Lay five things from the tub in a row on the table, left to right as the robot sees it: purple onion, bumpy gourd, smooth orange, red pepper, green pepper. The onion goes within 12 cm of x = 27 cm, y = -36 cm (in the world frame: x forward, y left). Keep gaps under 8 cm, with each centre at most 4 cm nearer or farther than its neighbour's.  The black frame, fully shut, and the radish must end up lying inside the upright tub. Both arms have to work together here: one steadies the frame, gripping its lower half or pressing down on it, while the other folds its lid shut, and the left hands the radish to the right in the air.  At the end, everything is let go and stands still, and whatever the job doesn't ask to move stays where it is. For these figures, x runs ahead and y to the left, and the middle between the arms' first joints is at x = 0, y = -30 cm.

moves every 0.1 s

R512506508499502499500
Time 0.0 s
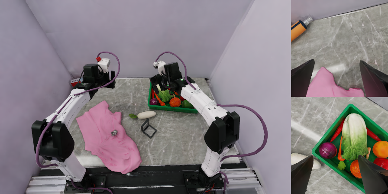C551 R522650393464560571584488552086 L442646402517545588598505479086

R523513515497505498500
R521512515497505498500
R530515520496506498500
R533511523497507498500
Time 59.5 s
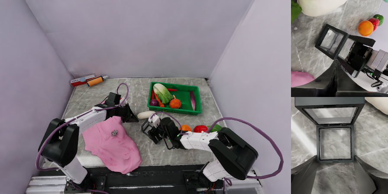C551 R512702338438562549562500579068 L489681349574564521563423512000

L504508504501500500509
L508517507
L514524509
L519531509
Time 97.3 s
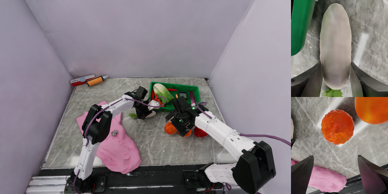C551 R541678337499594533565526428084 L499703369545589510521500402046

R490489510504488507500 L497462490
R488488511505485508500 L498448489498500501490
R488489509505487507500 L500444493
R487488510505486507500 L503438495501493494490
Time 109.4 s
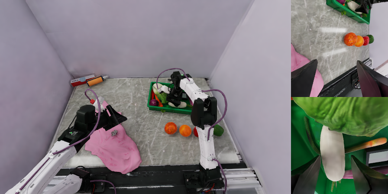C551 R556693392488599512528492596061 L469656337558548566566425495075

R486428501517510502519
R486447498513509502513
R481459498510514507500
R478466500508517511500
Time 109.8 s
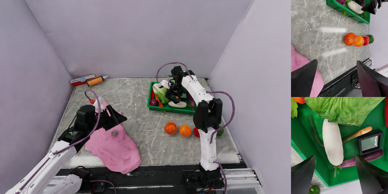C551 R553682392486597521536485592077 L469656337558548566566425495075

R474469501506521515500
R469467501506522518500
R465465502507523520500
R462463504508523521500
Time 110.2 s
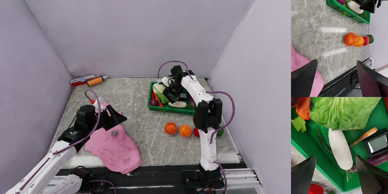C551 R549682392481595523553490584077 L469656337558548566566425495075

R462463504509523522500
R462464503508523522500
R462467503508523522500
R462467505508523523500
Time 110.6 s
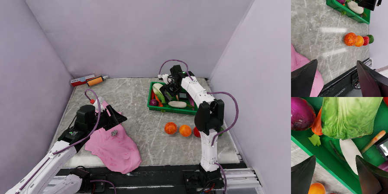C551 R542679392471591530571499570077 L469656337558548566566425495075

R461468506509523523500
R462466507509523523500
R469465508509517518500
R470465509510516517500
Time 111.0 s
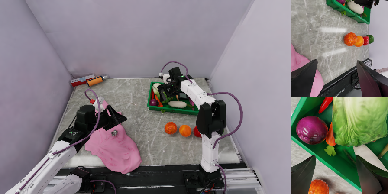C551 R534680391464586537584511554077 L469656337558548566566425495075

R473466509510514516500
R474468506509514515500
R476467507509511513500
R477465508509510512500
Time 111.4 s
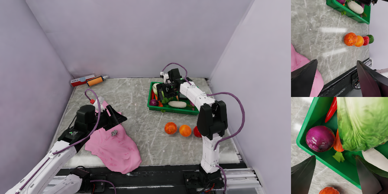C551 R530679392461581543589520542077 L469656337558548566566425495075

R479466507509509512500
R480467505509509512500
R479467504509509512500
R481466504509507510500
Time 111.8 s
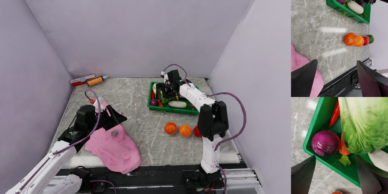C551 R527680392460579547590526535077 L469656337558548566566425495075

R483465505509505508500
R486466505509503506500
R489467504509502505500
R490468503508502504500
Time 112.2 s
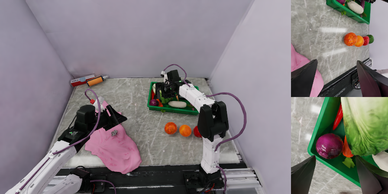C551 R526679393459577548590528532077 L469656337558548566566425495075

R490469502508501503500
R491471502508501503500
R495479503506501502500
R499491504503501500500
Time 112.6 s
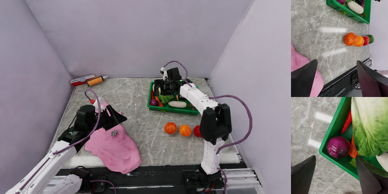C551 R522670393455571554589529535077 L469656337558548566566425495075

R503503503
R503508501
R503508501
R502508501
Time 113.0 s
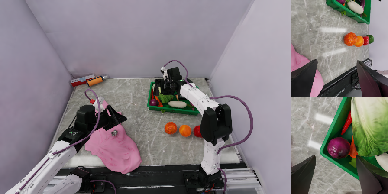C551 R522669393456571555589529534077 L469656337558548566566425495075

R502508501
R501507501
R501507500
R500505500
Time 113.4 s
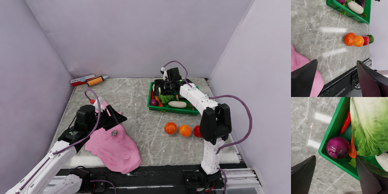C551 R523671393457572554590529534077 L469656337558548566566425495075

hold
R500498501
R500497502
hold
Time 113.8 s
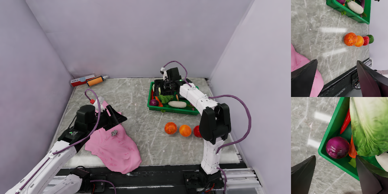C551 R523671393457572554590529533077 L469656337558548566566425495075

hold
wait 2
R496506499497500494500
R492512498494501488500
R489519498491501482500
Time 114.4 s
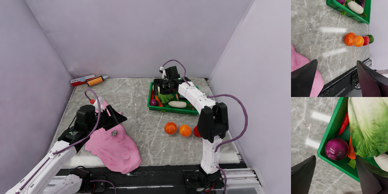C551 R522671395459574554591526532077 L469656337558548566566425495075

R486527492489501479500
R492536488489501482500
R500541487491502485500
R506538489494503490500
